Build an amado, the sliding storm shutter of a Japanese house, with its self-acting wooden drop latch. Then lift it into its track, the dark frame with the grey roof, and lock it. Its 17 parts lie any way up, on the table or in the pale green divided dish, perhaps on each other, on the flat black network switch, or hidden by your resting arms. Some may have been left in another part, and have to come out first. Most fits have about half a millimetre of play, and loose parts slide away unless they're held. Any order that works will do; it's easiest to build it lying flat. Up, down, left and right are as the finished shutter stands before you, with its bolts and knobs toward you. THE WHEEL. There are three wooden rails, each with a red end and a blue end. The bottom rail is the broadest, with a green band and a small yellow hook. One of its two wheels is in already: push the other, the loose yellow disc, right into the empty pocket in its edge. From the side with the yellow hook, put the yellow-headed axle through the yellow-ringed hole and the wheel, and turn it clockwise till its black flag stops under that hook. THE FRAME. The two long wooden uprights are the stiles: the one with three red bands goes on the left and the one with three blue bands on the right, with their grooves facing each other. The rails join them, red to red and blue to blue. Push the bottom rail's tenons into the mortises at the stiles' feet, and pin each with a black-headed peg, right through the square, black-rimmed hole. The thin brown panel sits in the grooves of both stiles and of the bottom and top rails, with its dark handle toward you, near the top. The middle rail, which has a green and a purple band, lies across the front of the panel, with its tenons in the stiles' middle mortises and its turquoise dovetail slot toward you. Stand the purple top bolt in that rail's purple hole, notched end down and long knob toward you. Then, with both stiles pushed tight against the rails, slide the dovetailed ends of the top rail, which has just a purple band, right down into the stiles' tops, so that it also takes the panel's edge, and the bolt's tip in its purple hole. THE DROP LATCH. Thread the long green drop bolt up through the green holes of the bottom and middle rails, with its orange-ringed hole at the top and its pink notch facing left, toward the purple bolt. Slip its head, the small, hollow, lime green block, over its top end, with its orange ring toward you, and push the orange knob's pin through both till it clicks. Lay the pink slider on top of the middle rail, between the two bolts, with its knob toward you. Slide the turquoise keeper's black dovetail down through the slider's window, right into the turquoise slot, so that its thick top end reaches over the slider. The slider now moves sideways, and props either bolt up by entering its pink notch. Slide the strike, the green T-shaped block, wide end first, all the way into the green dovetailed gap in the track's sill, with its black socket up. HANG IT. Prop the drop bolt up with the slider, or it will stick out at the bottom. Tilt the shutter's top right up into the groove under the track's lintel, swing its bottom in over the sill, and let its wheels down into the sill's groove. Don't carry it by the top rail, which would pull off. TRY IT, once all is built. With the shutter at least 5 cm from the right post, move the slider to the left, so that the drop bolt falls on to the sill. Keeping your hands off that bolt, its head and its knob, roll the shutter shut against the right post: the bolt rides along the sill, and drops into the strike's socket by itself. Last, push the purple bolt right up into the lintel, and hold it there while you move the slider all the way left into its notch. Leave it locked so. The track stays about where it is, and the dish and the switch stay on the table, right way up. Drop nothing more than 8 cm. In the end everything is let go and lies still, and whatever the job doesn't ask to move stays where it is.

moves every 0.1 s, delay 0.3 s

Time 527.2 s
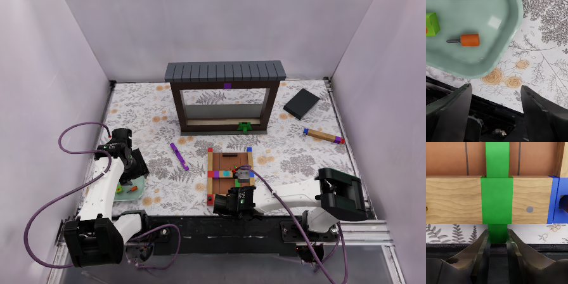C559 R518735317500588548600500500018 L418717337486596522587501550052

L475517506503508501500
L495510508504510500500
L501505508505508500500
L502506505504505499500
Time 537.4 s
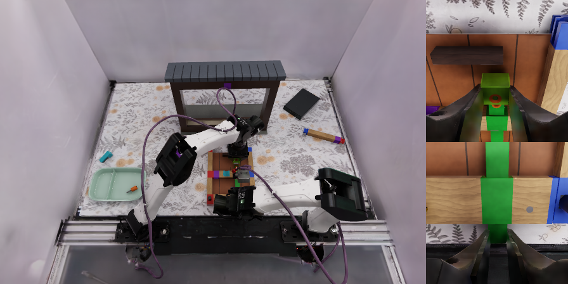C559 R518735317500588548600500500018 L517734367499597525600501501026

L501496501
L500496500
L500496500
L500496500
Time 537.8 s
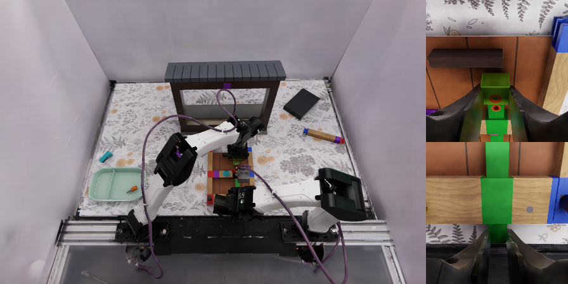C559 R518735317500588548600500500018 L517735367499597525600501501026

L500496500
L500496500
L500496500
L500498500
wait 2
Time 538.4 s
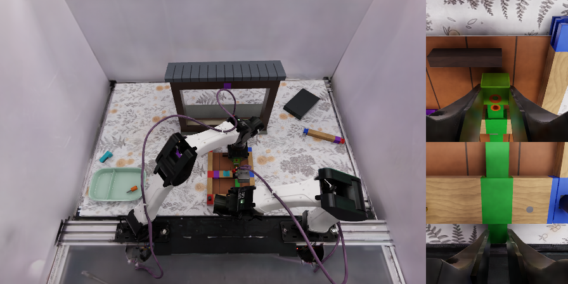C559 R518735317500588548600500500018 L517734367500597526600500501026

hold
L499502498
L500503496499499501490
L500502496
L499502497
L498502498
L497502499
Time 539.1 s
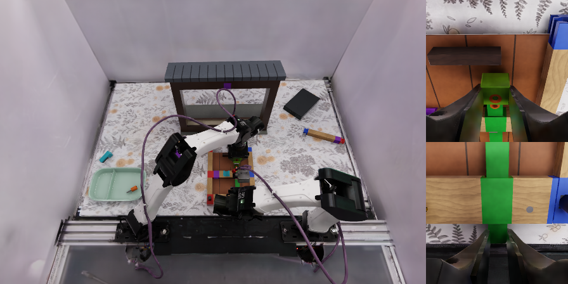C559 R518735317500588548600500500018 L517734367500597526600500501026

L497502499
L497502499
L497502499
L497502499
L498502499
L498502499
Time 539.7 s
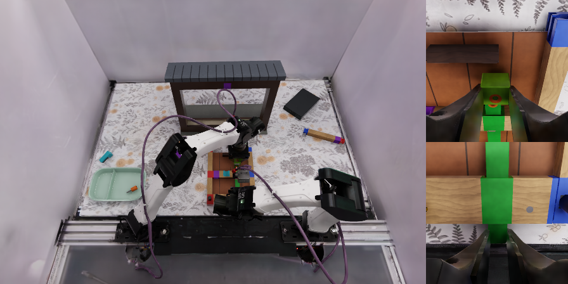C559 R518735317500588548600500500018 L518734366500597526600500501026

L498502500
L499502500
hold
hold
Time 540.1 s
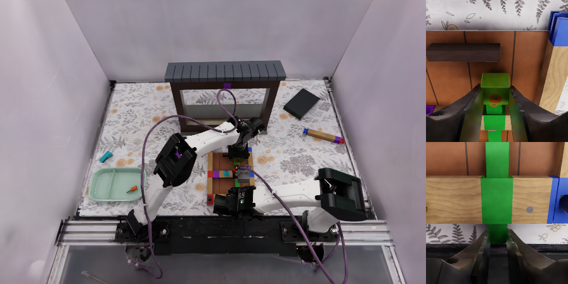C559 R518735317500588548600500500018 L517734366499597525600500502026

hold
L499502500
L499503499
L499503499
hold
L503499502
L503498502
L503498502
L503498502
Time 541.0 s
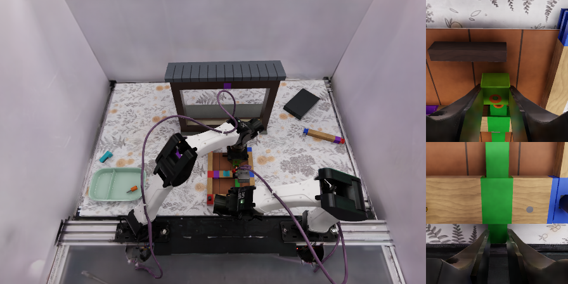C559 R518735317500588548600500500018 L516735365498597524600502502026

L503498502
L503498502
L503498502
L502499501
L502498501
L501498501
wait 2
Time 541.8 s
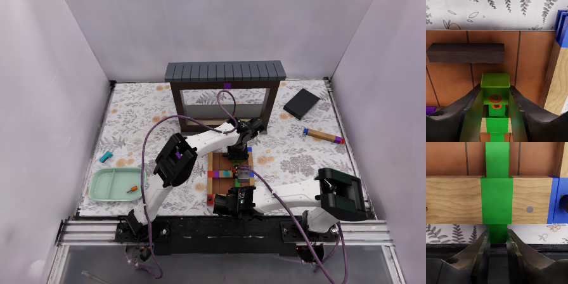C559 R518735317500588548600500500018 L517735366499597525600501502026

hold
L501498500
L501498500
L501498500
L501498500
L501498500
L501498500
L501498500
L501498500
L501498500
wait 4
L500500498
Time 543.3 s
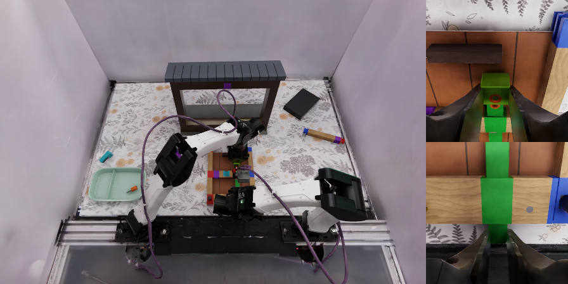C559 R518735317500588548600500500018 L517734366499597525600501502027

L500500497
L500500497
L499500497
L498500498
L498500499
L497501499
L497502499
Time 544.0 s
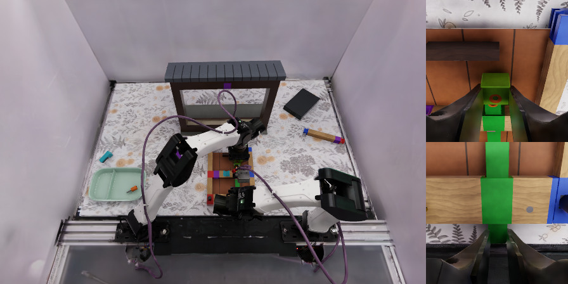C559 R518735317500588548600500500018 L518734365499597525600500501027

L497502499
L497502499
L497502499
L498502499
L498502499
L497503499
L498503499
L498503499
L499502499
hold
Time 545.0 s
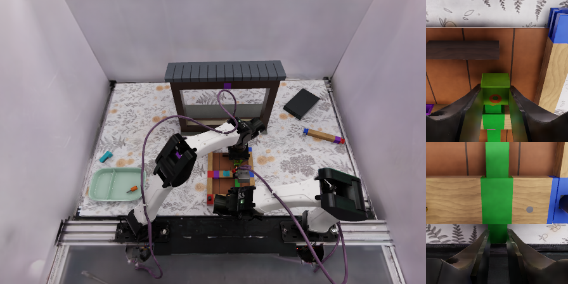C559 R518735317500588548600500500018 L518734365499597525600500502027

hold
hold
hold
L500500499
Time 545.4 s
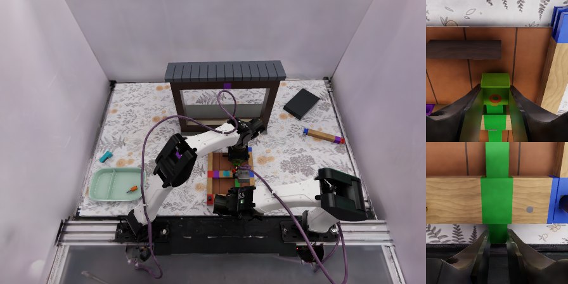C559 R518735317500588548600500500018 L517734365499597525600501502027

L500500498499501500490
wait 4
L500499498
L501499496
L501499496
L501499497
L501499497
L501500497
L501500497
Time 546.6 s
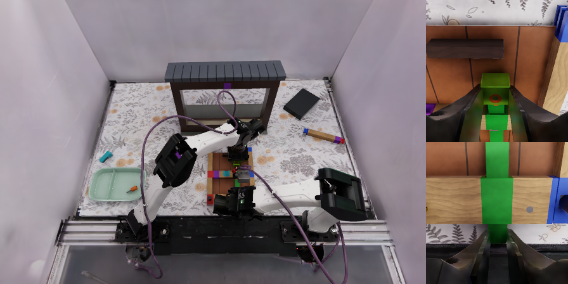C559 R518735317500588548600500500018 L517734365499597525600501502027

L502499497
L502499498
L502499498
L502499498
L502500498
L502499498
L502500498
L501499498
hold
L500500497
L500501496
L500501496
hold
L499500503
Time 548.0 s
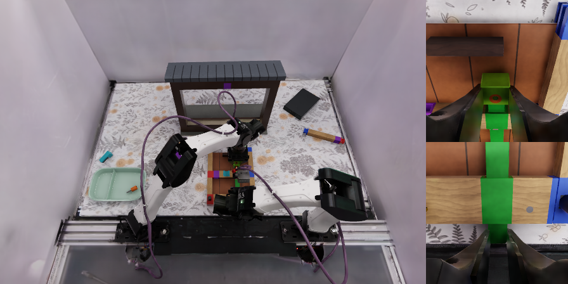C559 R518735317500588548600500500018 L517735364499597525600501501027

L499500504
L499500504
L499500504
L499500504
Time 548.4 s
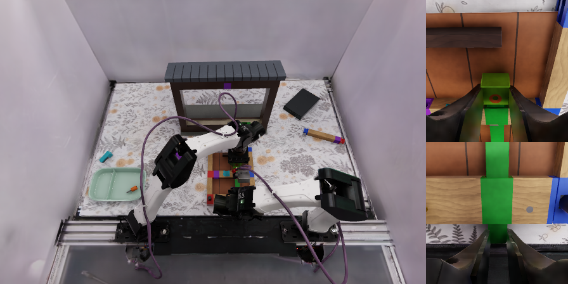C559 R518735317500588548600500499018 L517735362499597524600501500027

L499500504
L500500503
L500500502
L500500502
L500500502
L500500502
L500500502
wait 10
L500500498
L500500495501499500490
L500500495
L500500495
L500500496
L500500496
L500500497
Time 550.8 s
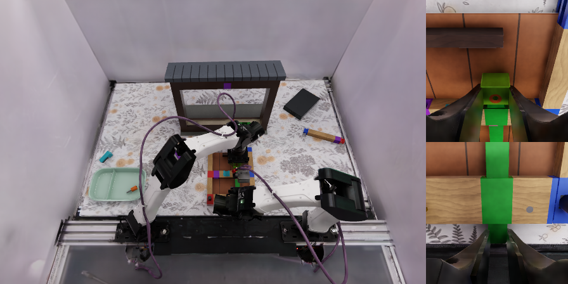C559 R518735317500588548600500499018 L517735362500597525600500502027

L500500496
L500500497
L500500497
L499500497
L499500497
L499500498
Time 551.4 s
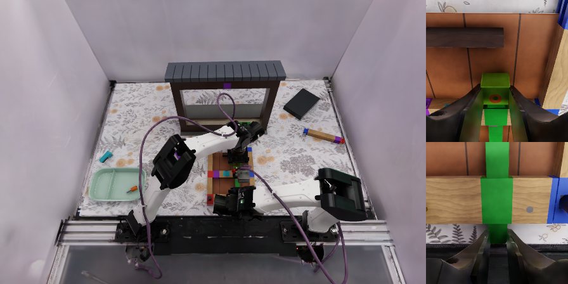C559 R518735317500588548600500499018 L517735362500597525600500502027

L499500498
L499500498
L499500498
L500500498
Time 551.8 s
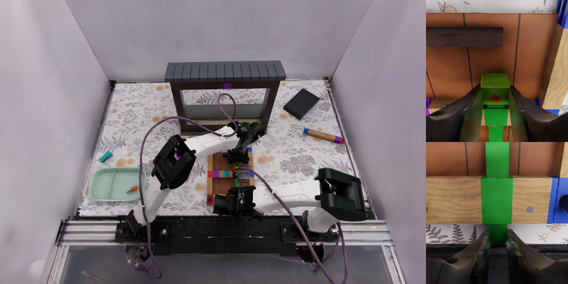C559 R518735317500588548600500499018 L517735362499597526600500502027

hold
L500500498
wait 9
L500500496498501500490
L500501493
L500501491497501501490
L499501492
L500501495
L499501495
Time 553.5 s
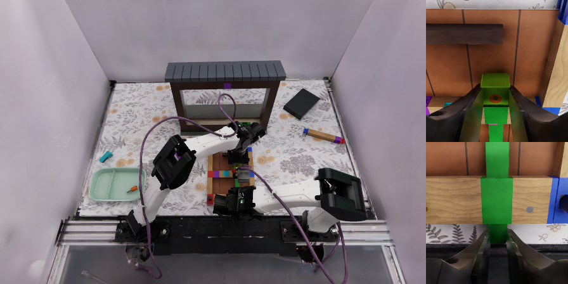C559 R518735317500588548600500499018 L517735361499597525600500501027

L499501495
L499501495
L499501495
L499501496
L499501496
L499501496
L499501496
L499501496
L499501496
L499501496
L499501496
L499501496
L499501496
L499501496
L499501497
L500501497
L500501498
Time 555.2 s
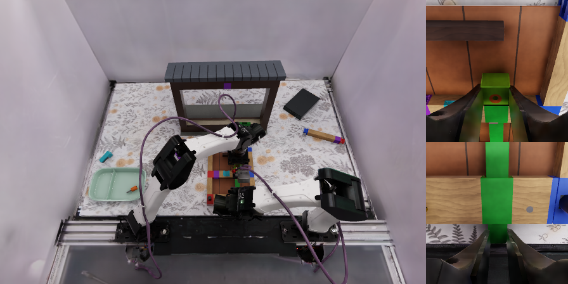C559 R518735317500588548600500500018 L517735361499597525600501501027

L500501498
R498499499 L500500501500500500490
R497498500500500501490 L500500505501499500490
R497498500500500501528 L500500505501499500528
R498498500500500501528 L500500505501499500528
R498498500500500501527 L501501505501499499527
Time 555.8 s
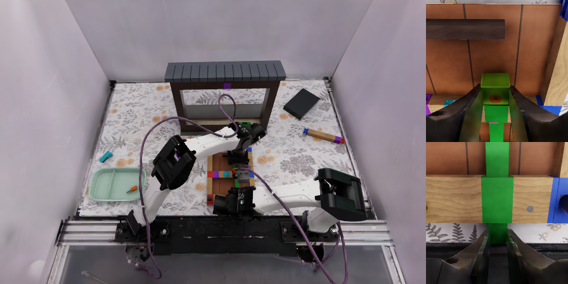C559 R518735316500588548600500500018 L517735360498597525600501502027

R497497500 L504501515506498497500
R497496500 L504501519507498497500
R497496500 L505501518506498497500
R497496500 L504501516506498497500
